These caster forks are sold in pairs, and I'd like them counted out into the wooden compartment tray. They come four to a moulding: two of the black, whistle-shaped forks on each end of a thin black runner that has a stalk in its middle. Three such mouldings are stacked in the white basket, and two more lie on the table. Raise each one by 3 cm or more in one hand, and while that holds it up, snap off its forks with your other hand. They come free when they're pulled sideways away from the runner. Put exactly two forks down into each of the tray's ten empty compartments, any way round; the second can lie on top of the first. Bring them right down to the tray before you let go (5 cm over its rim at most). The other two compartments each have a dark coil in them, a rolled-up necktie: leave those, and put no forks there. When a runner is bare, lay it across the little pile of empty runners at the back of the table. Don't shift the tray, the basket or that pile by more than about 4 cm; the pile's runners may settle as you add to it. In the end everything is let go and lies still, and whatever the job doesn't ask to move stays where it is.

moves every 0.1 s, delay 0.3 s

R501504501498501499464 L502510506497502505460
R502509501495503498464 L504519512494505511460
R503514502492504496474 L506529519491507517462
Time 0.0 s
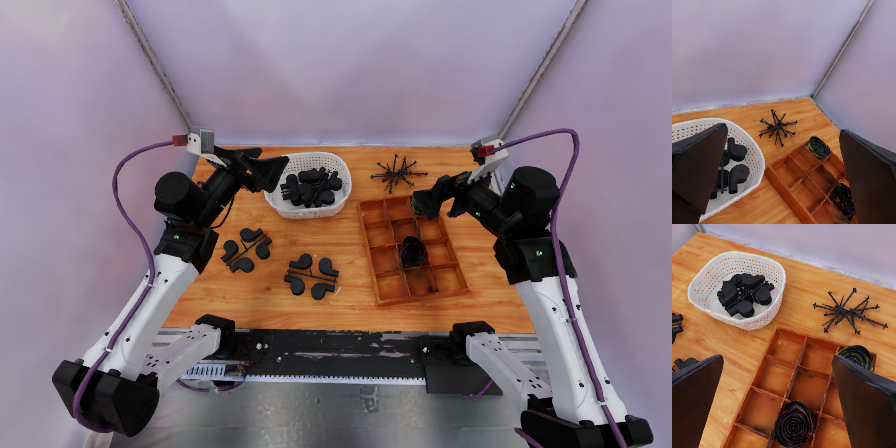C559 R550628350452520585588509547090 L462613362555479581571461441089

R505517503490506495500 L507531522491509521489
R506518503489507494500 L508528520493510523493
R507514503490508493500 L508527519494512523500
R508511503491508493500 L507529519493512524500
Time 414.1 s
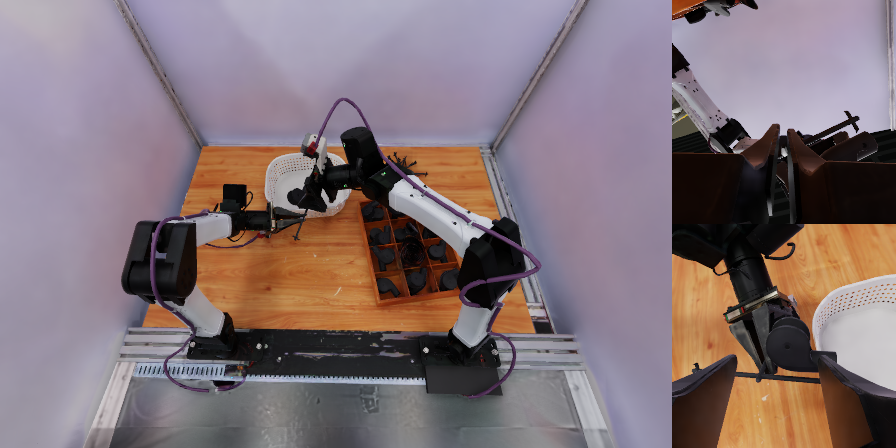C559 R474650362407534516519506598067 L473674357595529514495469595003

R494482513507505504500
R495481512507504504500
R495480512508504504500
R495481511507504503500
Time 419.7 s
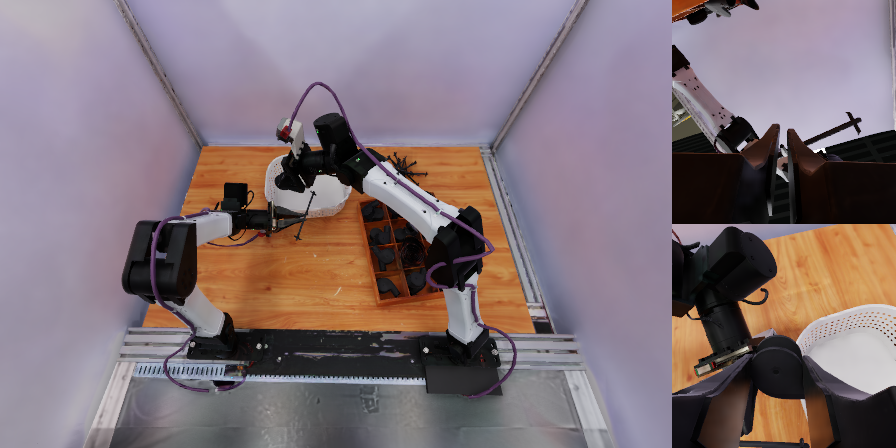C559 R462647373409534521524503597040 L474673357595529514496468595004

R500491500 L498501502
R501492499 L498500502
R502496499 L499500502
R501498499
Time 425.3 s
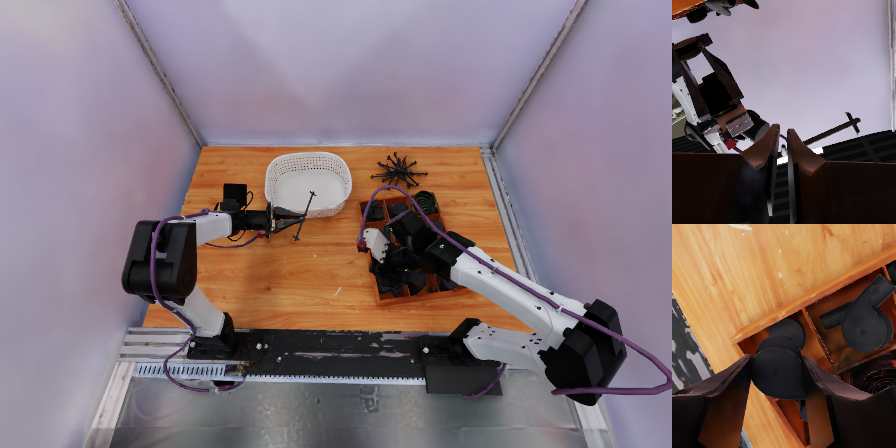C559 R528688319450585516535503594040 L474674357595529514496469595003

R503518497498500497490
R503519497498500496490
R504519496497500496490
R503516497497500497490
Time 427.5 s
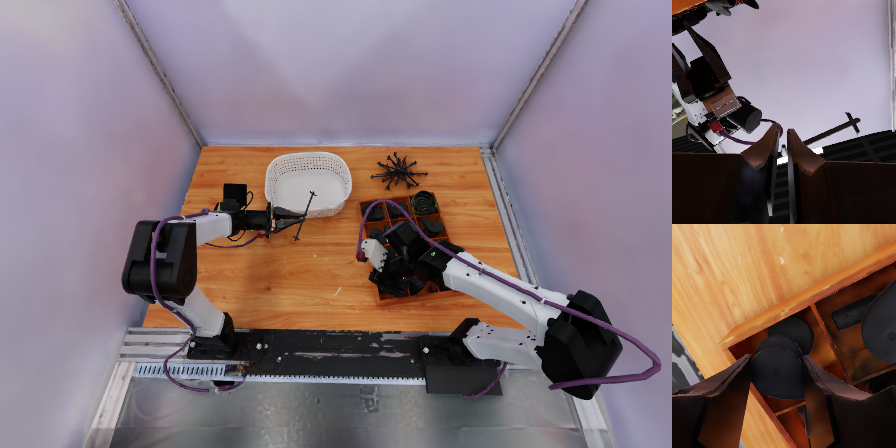C559 R530698317454587515535503594040 L474674357595529514496469595003

hold
hold
R500483501 L507490510501498504497
R499465502500502500500 L514480520502496508497
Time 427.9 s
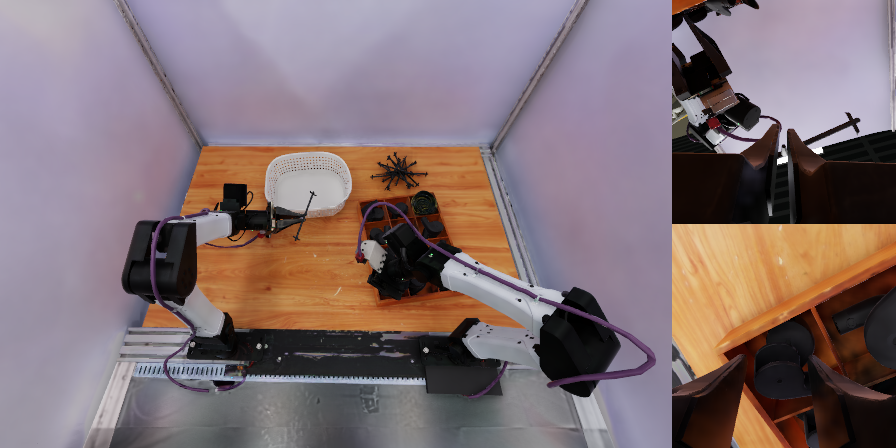C559 R529699318454587515535502594050 L474674357595529514496469595003

R493449517501510502500 L523468534503494514497
R487439532504517503500 L529460540503493518497
R488449537503522503500 L528469541501491519497
R491464535501523501500 L525484538498490520497
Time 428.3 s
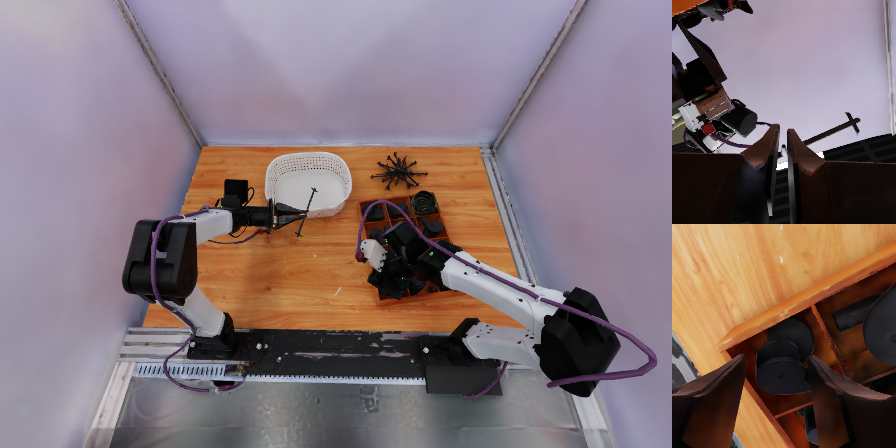C559 R529696318454587515536503593050 L476671361593532516496466594003

R496479530499522500500 L520503534494489519497
R497481531499523500500 L519521534492489520497
R495478535501523501500 L519527534494489520497
R494476537503523502500 L518526534497490519497
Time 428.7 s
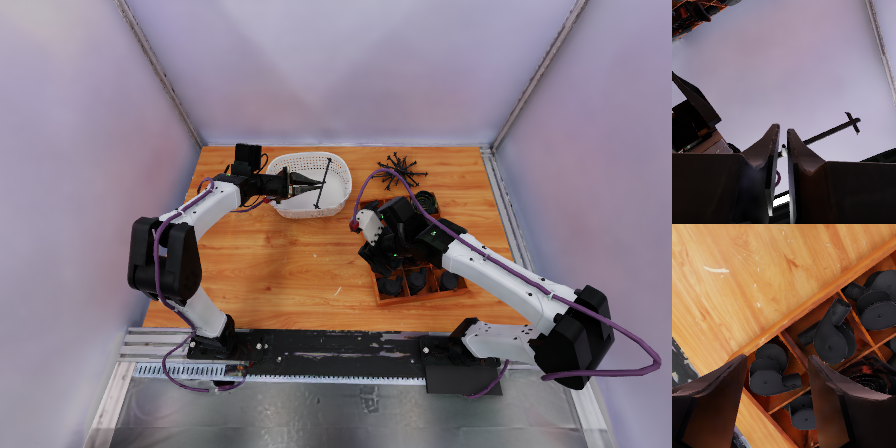C559 R522681329452583527550500587050 L486657374587543524497456590003

R493476539503523502500 L517529533499491518497
R494477540504524503500 L516532532499491517497
R493477540504523503500 L513533529500491516497
R493476542505525503500 L511531526500492515497
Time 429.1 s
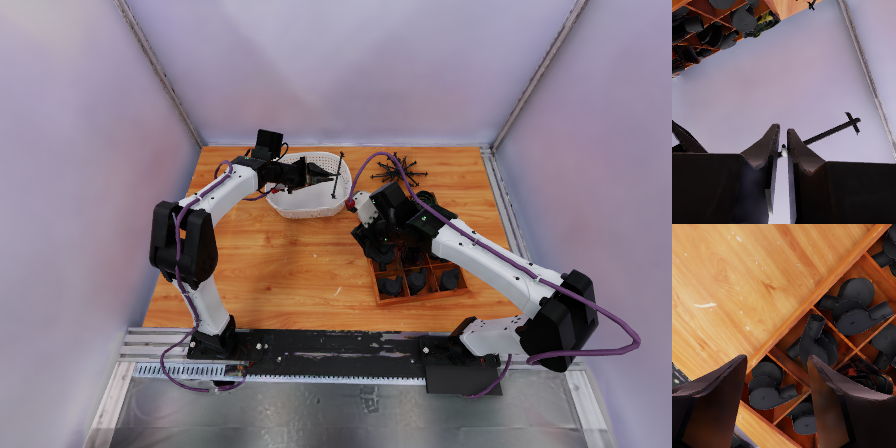C559 R519676338457583536565501576050 L494662384576558528498458591003

R492474545505526503500 L510527524500493513497
R494476540505523503500 L506518520501494510497
R495477540505524503500 L502511513501495507497
R496479539505525502500 L498506505500496505497
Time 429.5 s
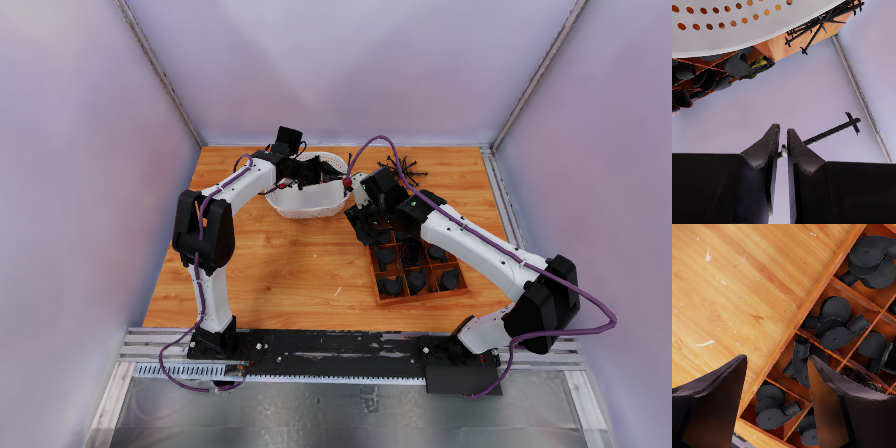C559 R515672348463581546578500562050 L500672392566568532500458591003

R497480536504523502500 L498501503500497503497
R496480539504524502500 L499500502
R497481538504525502500 L499499502
R498482534504522501500 L500498501
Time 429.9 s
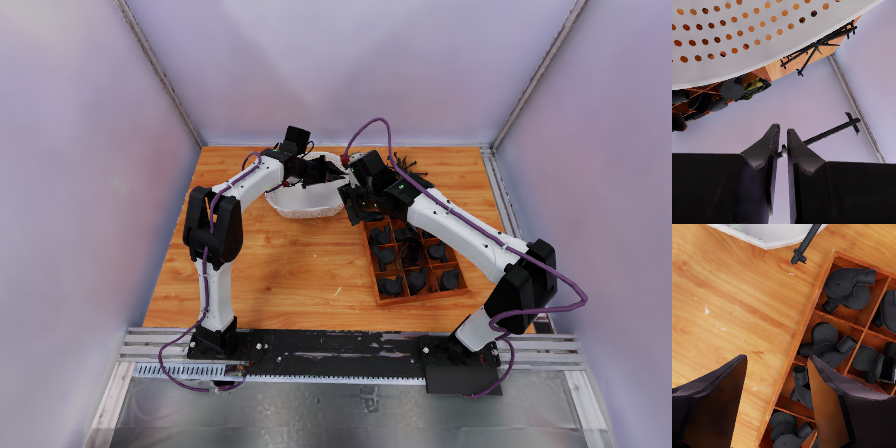C559 R511666359470577556589501545050 L501676396560572535499457590003

R498484536504524501500
R499486537504526501500
R500487533503523501500
R504500529503521500500
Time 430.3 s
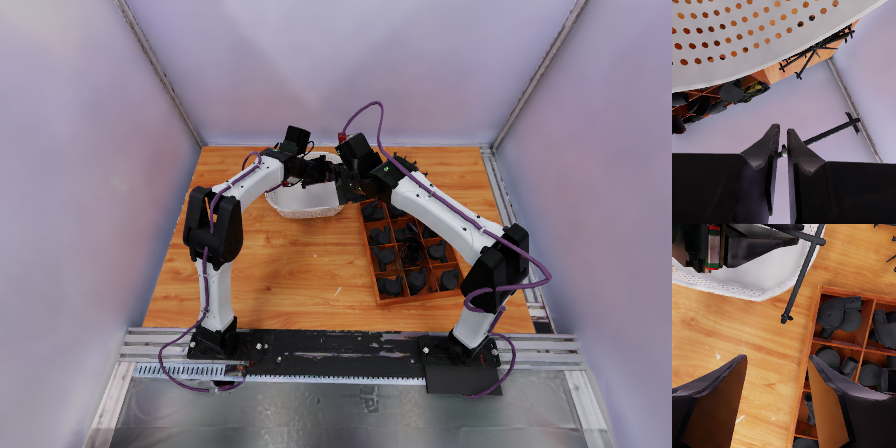C559 R507662370479574564596503528050 L501676396559572535499457590003

R509510522502518499500
R509513521502516499500
R508508518503513499500
R508505515504510500500
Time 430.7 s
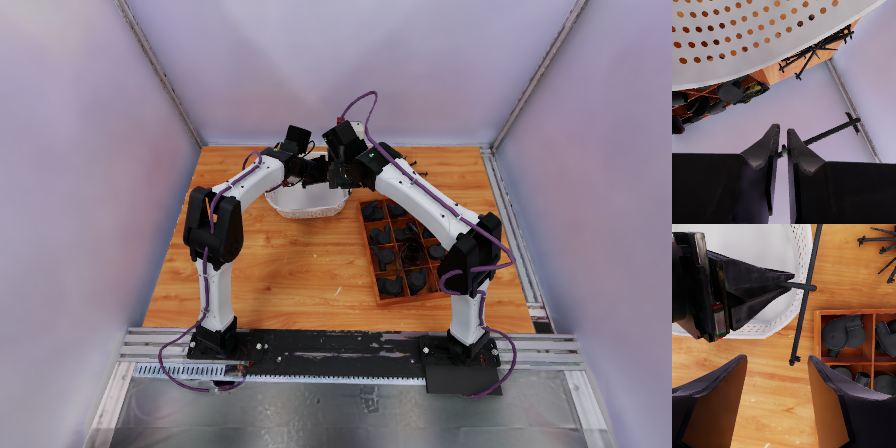C559 R504661380489572568599505510050 L501676396559573536499457590003

R509501512505507500500
R510501511505506500500
R510504509504505500500
R511502509504505500500
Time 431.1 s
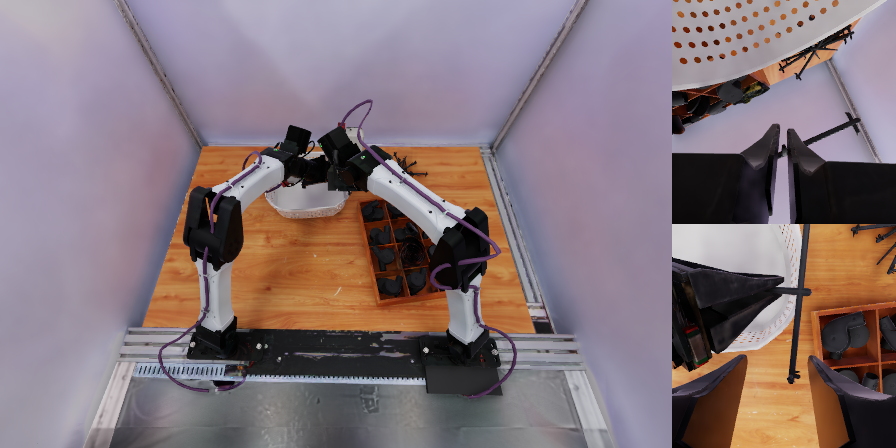C559 R504667382496573568600504502050 L501676396559573536499457590003

R511499510505505500500
R511497510505504500500
R511495510505504500500
R510492509505504500500
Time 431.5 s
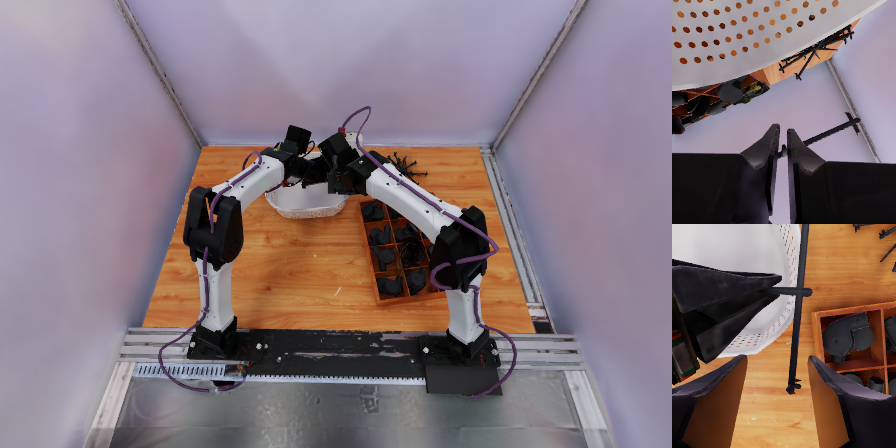C559 R504672382497574567600504501050 L501676396559573536499457590003

R510489508505504500500
R510487508505504500500
R510488507505504500500
R510488507505504500500
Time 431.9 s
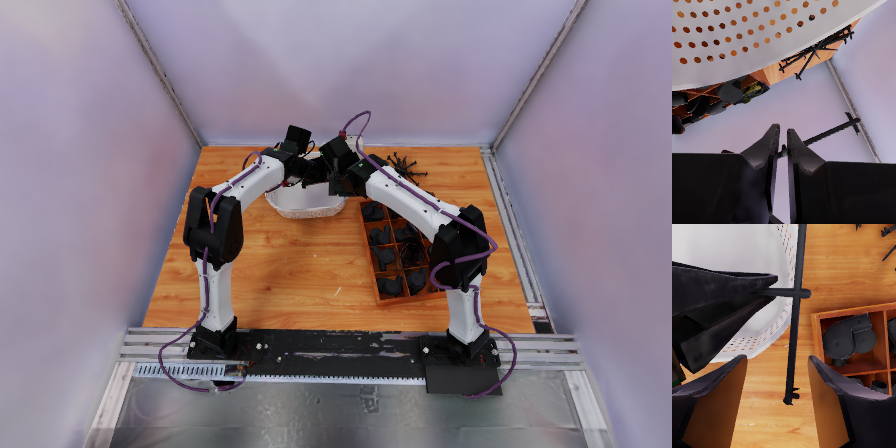C559 R504674383497574568600504500050 L501676396559573536499457590003

R511487507504504500500
R510486506504503500500
R507486504504503501500
R503487502503501501500
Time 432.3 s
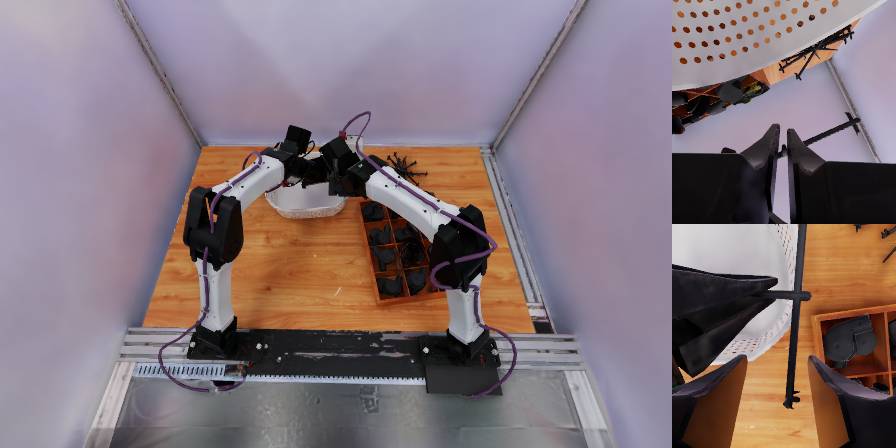C559 R505675383498573568600504499050 L501676396559573536499457590003

R500489500
R498495499
R498500499
R498502500
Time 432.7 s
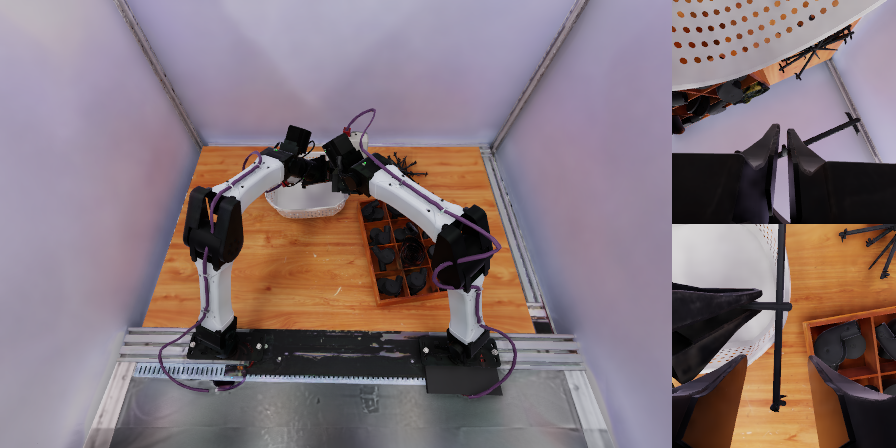C559 R507672385500571570600504497050 L501676396559573536499457590003

R498502500
R498502500
R498502500
R498502500
R498502500
R498502500
R498502500
R498502500
R498502500
R498501500
R498502500
R499502500
R499504499
R499504499
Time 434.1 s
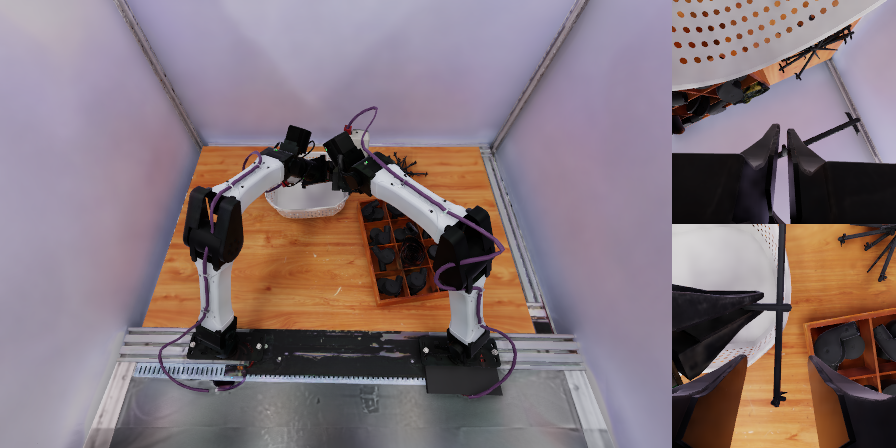C559 R507670385499570571600505497050 L501676396559573536499457590003

R499504499499500500460
R500504499499500500460
R500503499499500500460
R500504499499500499488
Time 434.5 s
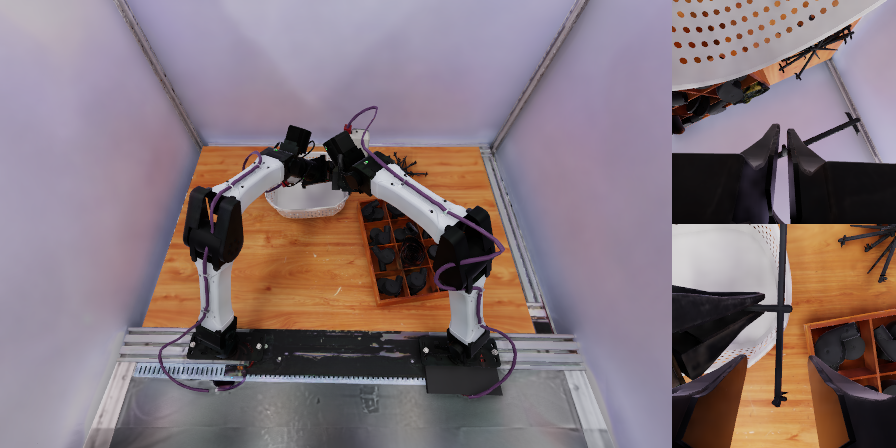C559 R507670385499570571600505497045 L501676396559573536499457590003

R499503499499500500494
R500503500499500500495
R500503500499500500495
R500503500
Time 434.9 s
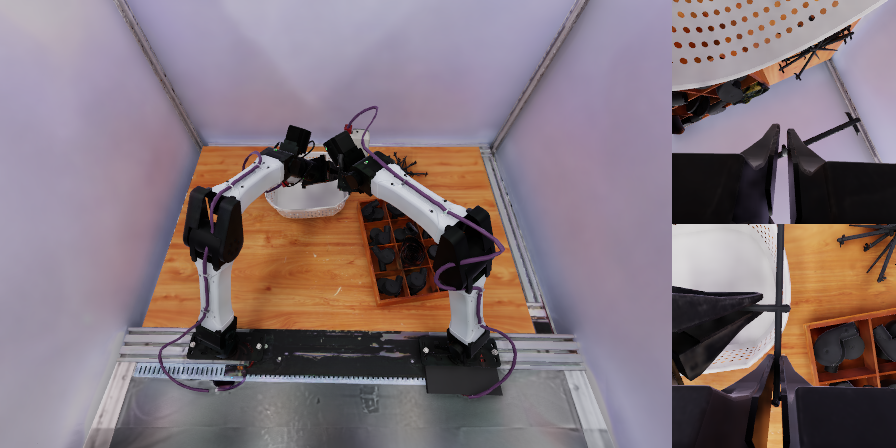C559 R507670385500570571600505496005 L501676396558573536498457590003

R499503499
R499503499
R499503499 L500500500500500500521
R499503499 L500500500500500500521
R500502500 L500499500500500500518
hold
R503495500
R502494500
R502494500
